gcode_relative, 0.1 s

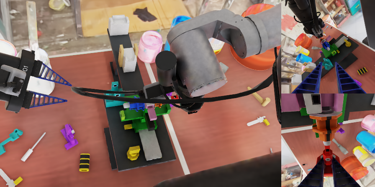R 366 -114 241, 23 -24 -94, 97 -3 24, 19. L 372 196 342, -20 -89 -42, -72 42 -55, 33. Camera 38 198 856, 49 -26 -83, -28 -95 14

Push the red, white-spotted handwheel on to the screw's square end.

T1 G91 G1 X-0.8 Y1.9 Z-0.7 A0.0 B0.0 C0.0 S0.0
T2 G91 G1 X0.0 Y0.0 Z0.0 A0.0 B0.0 C0.0 S32.3
